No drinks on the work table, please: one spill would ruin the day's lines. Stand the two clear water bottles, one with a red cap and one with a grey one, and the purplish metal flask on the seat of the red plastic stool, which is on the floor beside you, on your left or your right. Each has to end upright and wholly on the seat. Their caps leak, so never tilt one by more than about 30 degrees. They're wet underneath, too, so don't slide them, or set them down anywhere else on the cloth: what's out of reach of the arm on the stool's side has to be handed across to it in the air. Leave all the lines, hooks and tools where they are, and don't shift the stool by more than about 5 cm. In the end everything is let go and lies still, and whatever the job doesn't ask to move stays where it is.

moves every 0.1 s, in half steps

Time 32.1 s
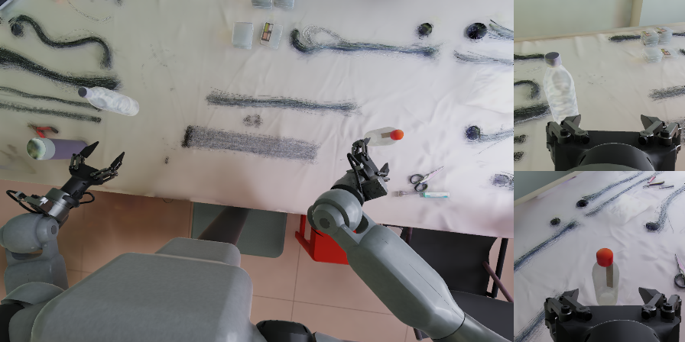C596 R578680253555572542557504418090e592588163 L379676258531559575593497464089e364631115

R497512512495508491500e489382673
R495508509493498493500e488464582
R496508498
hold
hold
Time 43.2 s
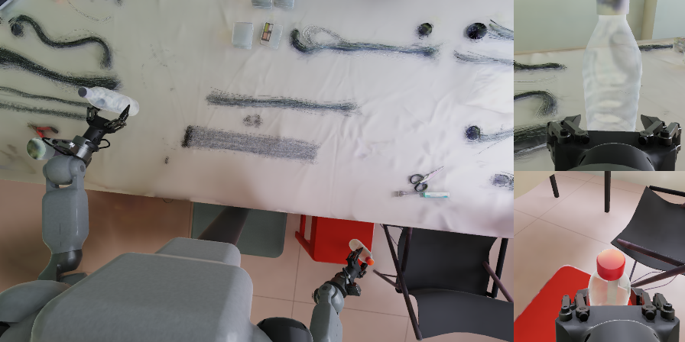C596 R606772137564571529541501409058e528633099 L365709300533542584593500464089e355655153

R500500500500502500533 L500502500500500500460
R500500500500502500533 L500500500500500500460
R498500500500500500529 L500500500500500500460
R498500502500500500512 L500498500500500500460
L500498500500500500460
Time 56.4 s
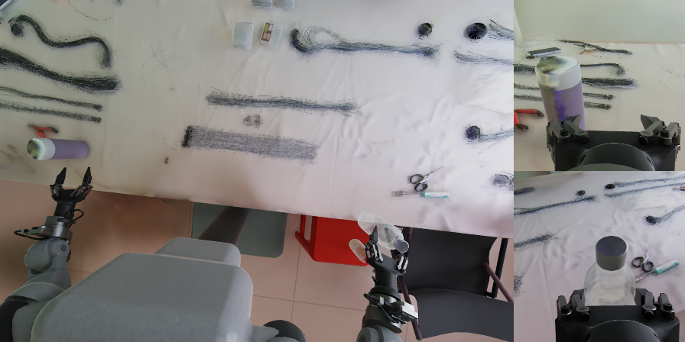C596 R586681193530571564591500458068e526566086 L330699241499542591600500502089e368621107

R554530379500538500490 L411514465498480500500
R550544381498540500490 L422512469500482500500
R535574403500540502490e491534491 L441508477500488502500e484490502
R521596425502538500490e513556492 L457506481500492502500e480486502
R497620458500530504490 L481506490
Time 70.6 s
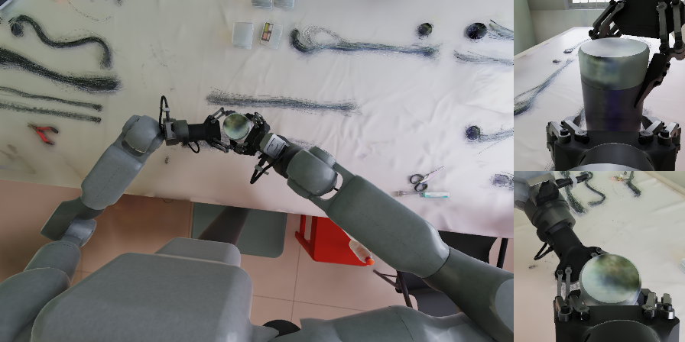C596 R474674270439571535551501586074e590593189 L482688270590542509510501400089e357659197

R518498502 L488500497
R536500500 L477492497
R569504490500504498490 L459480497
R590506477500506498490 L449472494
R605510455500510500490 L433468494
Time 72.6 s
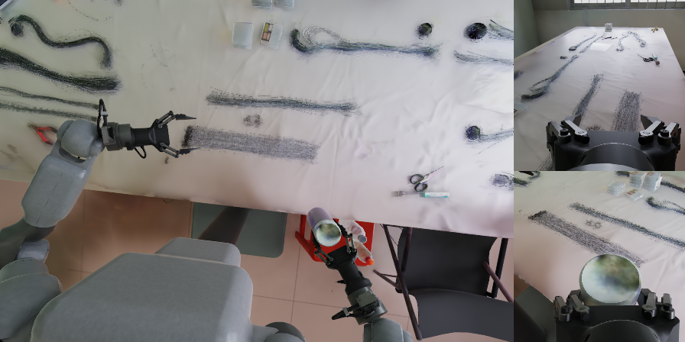C596 R541684193467570563588499547074e541560094 L447679267590543509510500400089e335644184

R555544376496524500490
R554548379496522500490e440518471
R556558384496522500490e446540468
R558560394498524500490
R555572403500526500490
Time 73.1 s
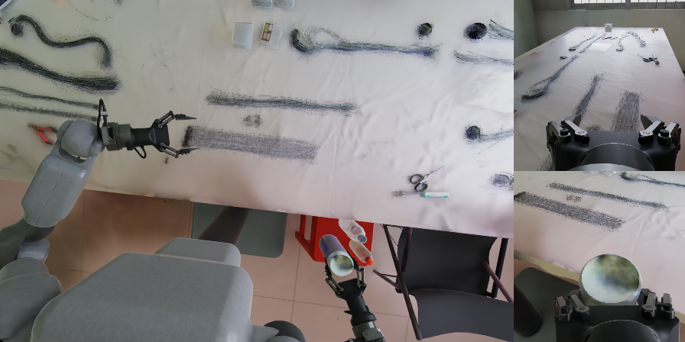C596 R554697166478571567595500531074e529566087 L447678267590543509510500400089e335644184

R551582407500528502490
R546596418498532502490e467590476
R544604428498534500490e461600479
R540610445500536500490
R537616453502536502490
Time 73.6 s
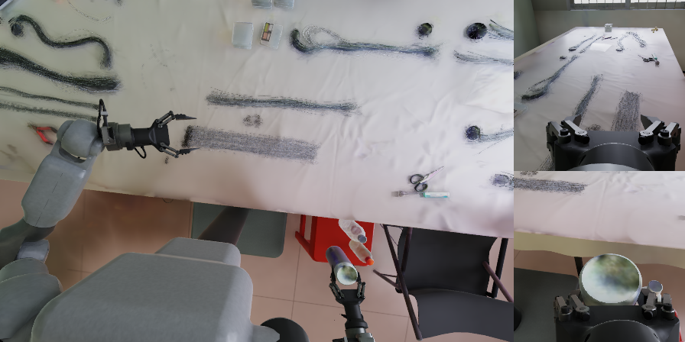C596 R566720148497571570600500504074e523587084 L447678267590543509510500400089e335644184

R534622464502536502490
R530626468500536502490
R524614479500532502490
R516604484500528502490
R509580491500520502490
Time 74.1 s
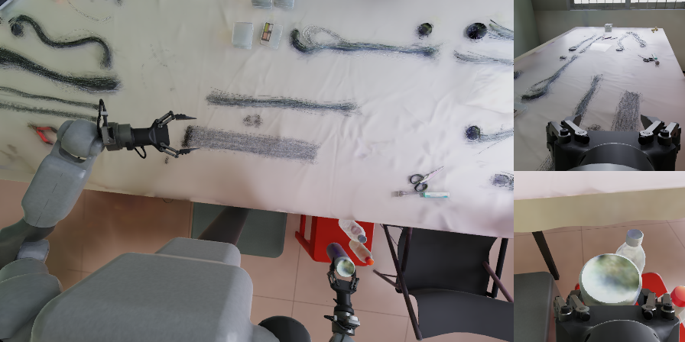C596 R573747142515571569598500478074e519610086 L447678267590543509510500400089e335644184

R503560496500514502490
R502530498500506500490
R500512500
R498502498
R498502496
R498502496
R498502496
R498502496
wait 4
R500516498
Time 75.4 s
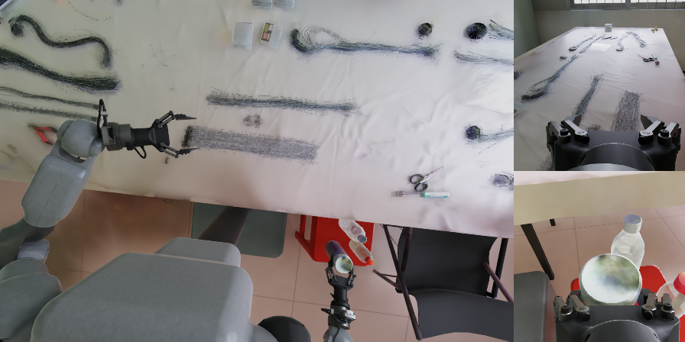C596 R573752142518571568597500475074e518616088 L447678267590543509510500400089e335644184

R500532500
R498550504
R501556510
R501552510
R501544508
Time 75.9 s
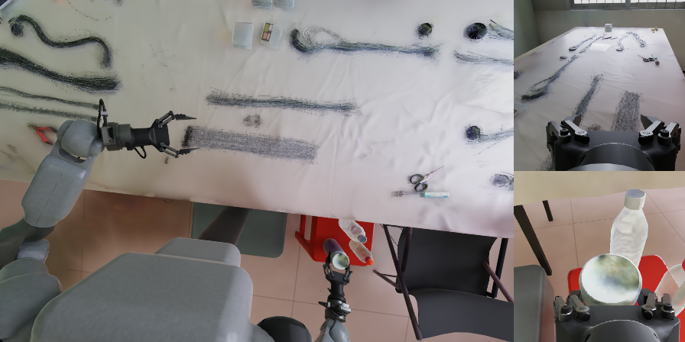C596 R573764140518571568596500474074e519627093 L447678267590543509510500400089e335644184

R501532508
R501526508
R503516508
R501512508
R501508506
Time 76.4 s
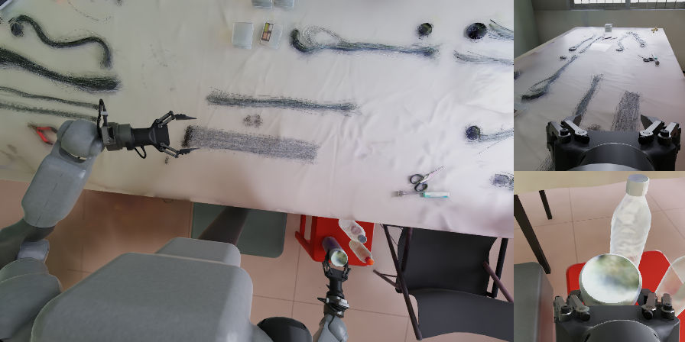C596 R573769141518571568596500474074e520632096 L447678267590543509510500400089e335644184

R501506506
R501502506
R501500506
R501500506
R501500506
R501500506
R500500504
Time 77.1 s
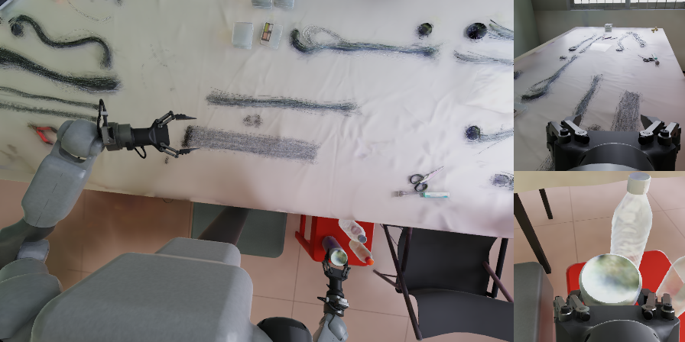C596 R573770141518571568597500474074e521633097 L447678267590543509510500400089e335644184

R500500502
hold
hold
R500500500500500500517
R500500500500500500517
R500500500500500500515
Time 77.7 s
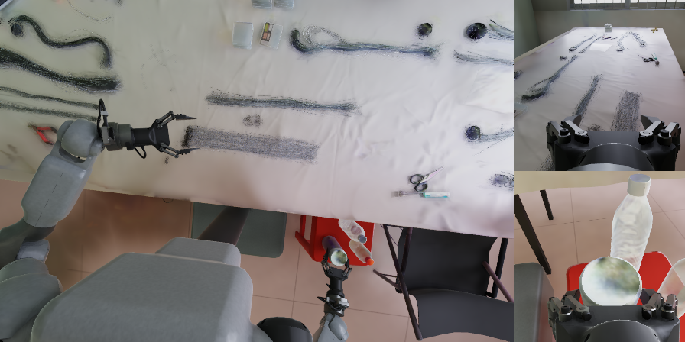C596 R573770142518571568597500474084e521633097 L447678267590543509510500400089e335644184

R500502498500500500505
hold
hold
hold
R497488488
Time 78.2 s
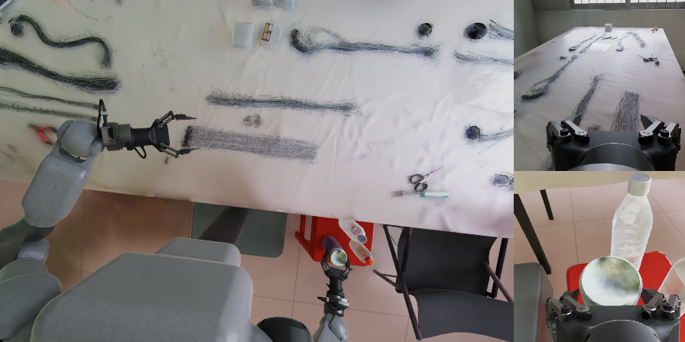C596 R573769141518570569597500475089e521632096 L447678267590543509510500400089e335644184

R493478479
R488458455
R483444442
R490424431
R495410430
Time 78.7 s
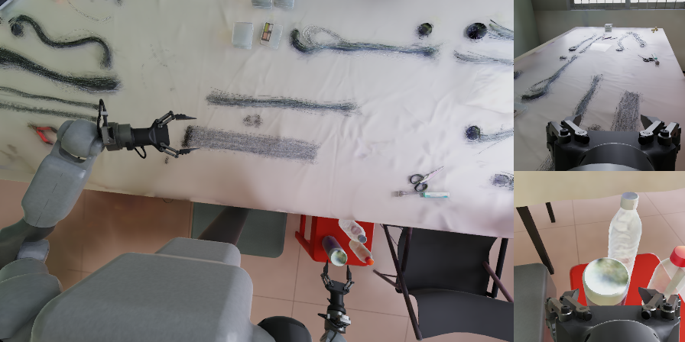C596 R572756131518570569597500475089e518622090 L447678267590543509510500400089e335644184

R490412437
R479422444e462428470
R475442459e463448480
R480458466
R486480484
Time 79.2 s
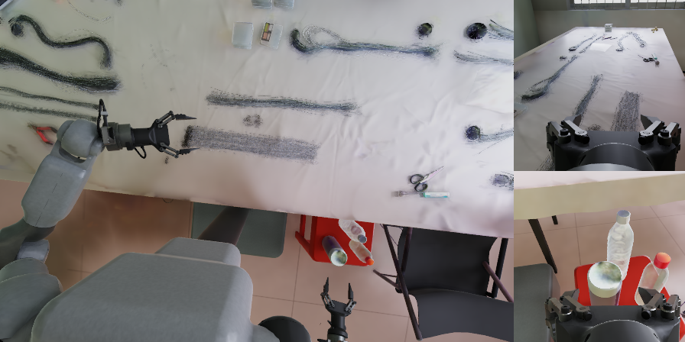C596 R568742121518571569597500475089e512608085 L447678267590543509510500400089e335644184

R493492493
hold
hold
R498498496
hold
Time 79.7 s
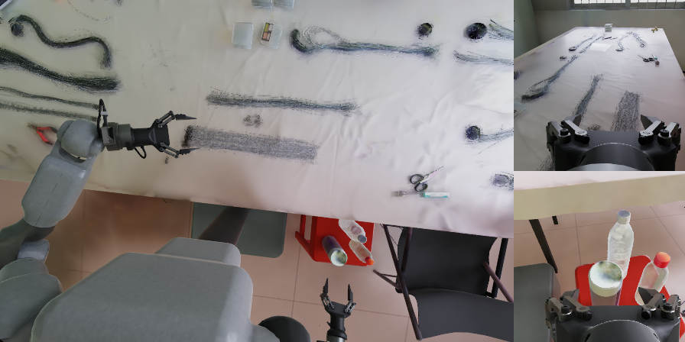C596 R568741121518571568597500475089e512607084 L447678267590543509510500400089e335644184

hold
hold
hold
hold
hold
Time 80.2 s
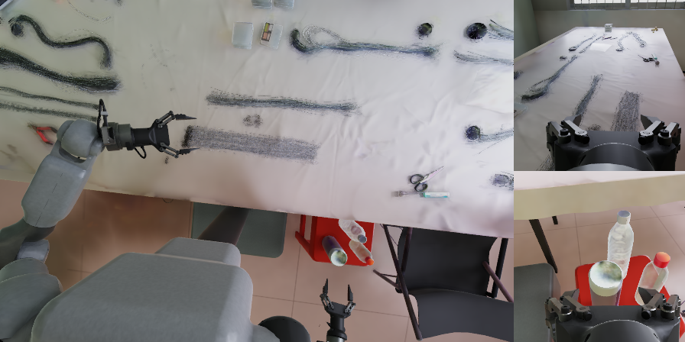C596 R568741121518571568597500475089e512607084 L447678267590543509510500400089e335644184

hold
hold
hold
hold
hold
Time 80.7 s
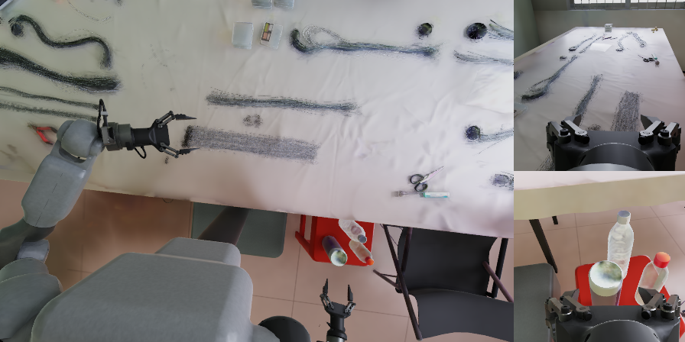C596 R568741121518571568597500475089e512607084 L447678267590543509510500400089e335644184

hold
hold
hold
hold
hold
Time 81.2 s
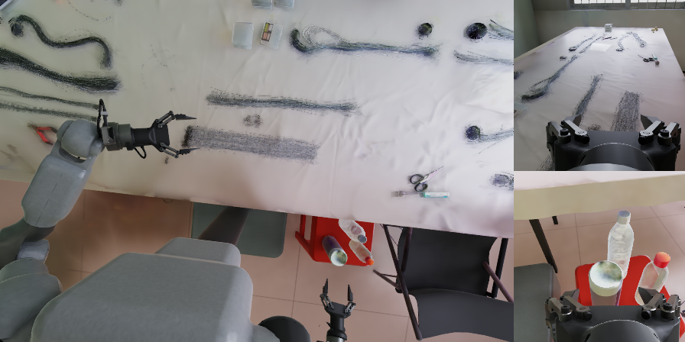C596 R568741121518571568597500475089e512607084 L447678267590543509510500400089e335644184

done
